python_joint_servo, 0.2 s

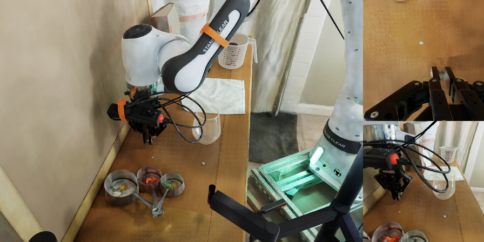R joints 32 25 33 -120 -21 139 120, 250 525 34, 0 0 -100, 66 75 1, 13. Camera -415 715 680, 70 -32 -64, -41 -91 0
arm.servo_j([0.564, 0.434, 0.569, -2.090, -0.361, 2.420, 2.098])
arm.gripper.move(0.013)

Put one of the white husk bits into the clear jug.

arm.servo_j([0.459, 0.282, 0.615, -2.209, -0.266, 2.406, 1.969])
arm.gripper.move(0.000)
